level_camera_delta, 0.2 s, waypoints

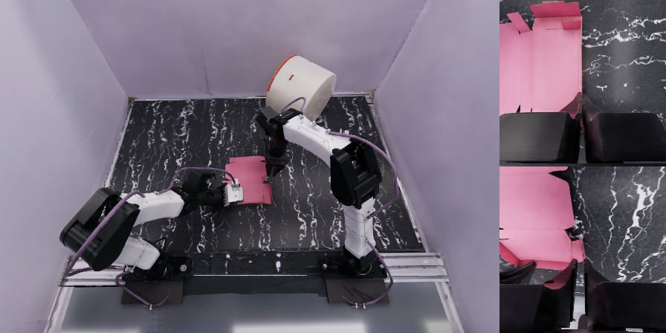R 77 780 444, -8 99 7, 100 9 -2, 10. L -57 826 337, 81 57 12, 6 13 -99, 1. Camera 856, 0 86 51, 100 0 0

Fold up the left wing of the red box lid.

R496501520507496527499 L500500500500500500499
